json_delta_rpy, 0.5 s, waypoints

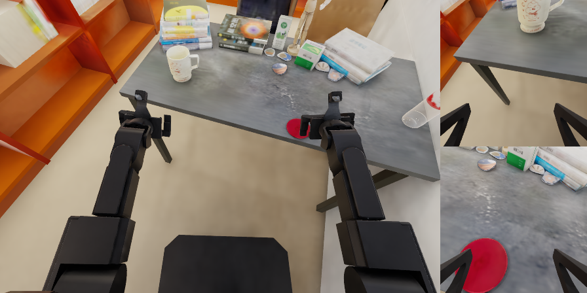R 614 -284 77, 84 -11 -53, -3 -99 15, 97. L 606 264 73, 84 6 -54, -1 -99 -13, 99. Base. Camera 215 27 584, 49 1 -87, 3 -100 0

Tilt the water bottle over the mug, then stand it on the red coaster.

{"right": {"position": {"x": -0.1, "y": 0.0, "z": -0.1}}, "left": {"position": {"x": 0.1, "y": 0.0, "z": 0.1}}, "base": {"forward": 25.0, "left": 1.8, "turn_left": 1.1}}
